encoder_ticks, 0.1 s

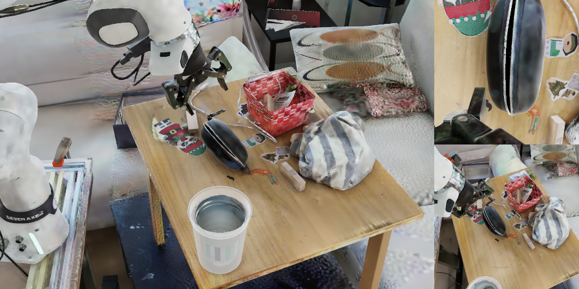R joints -3 -38 5 -148 12 129 60, 431 41 162, 31 14 -94, 84 41 34, 88. Camera 376 -894 867, 6 74 -66, 100 -9 -1
2010,1621,2104,360,2190,3514,2725,88

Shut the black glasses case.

2007,1625,2102,377,2189,3489,2731,88
